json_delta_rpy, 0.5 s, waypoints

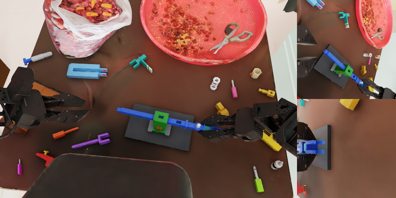R 356 -197 76, 10 70 -71, -99 15 0, 22. L 349 171 179, 37 -64 -67, -86 -50 0, 26. Camera 73 -45 819, 45 4 -89, 9 -100 0

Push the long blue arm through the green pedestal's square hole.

{"right": {"position": {"x": 2.9, "y": 14.4, "z": 0.9}, "rotation": {"roll": -0.1, "pitch": -0.2, "yaw": 0.3}, "grip": 0.09}, "left": {"position": {"x": -0.3, "y": 0.0, "z": -0.4}, "rotation": {"roll": -0.6, "pitch": 0.2, "yaw": 0.5}, "grip": 0.25}}
